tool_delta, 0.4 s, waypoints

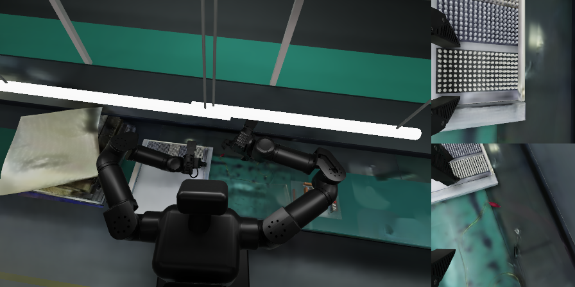R 115 1040 567, -12 96 25, 87 23 -44, 95. L -87 1241 604, 5 91 40, 99 0 -13, 73. Camera 1260, 2 86 51, 100 -2 0

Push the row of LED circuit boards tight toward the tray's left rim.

R500500500500500500499 L516500502506491501499
